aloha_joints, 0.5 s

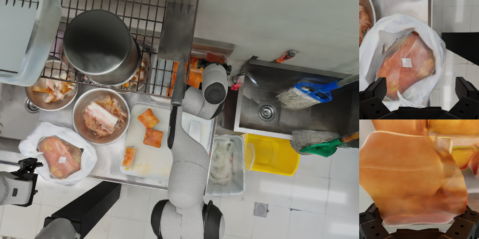R joints 19 60 -24 -66 31 158 126, 891 -276 145, 59 -3 -81, 6 100 0, 80. L joints -1 -40 0 -154 -1 111 44, 323 297 309, -4 -1 -100, -100 0 4, 85. Camera 562 -169 1118, 6 0 -100, 16 -99 1
[-0.015, -0.700, 0.001, -2.681, -0.018, 1.943, 0.776, 1.00, 0.324, 1.054, -0.416, -1.156, 0.543, 2.752, 2.191, 0.94]

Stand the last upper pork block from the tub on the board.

[-0.015, -0.700, 0.001, -2.681, -0.018, 1.943, 0.776, 1.00, 0.373, 0.822, -0.360, -1.549, 0.624, 2.920, 2.018, 0.94]
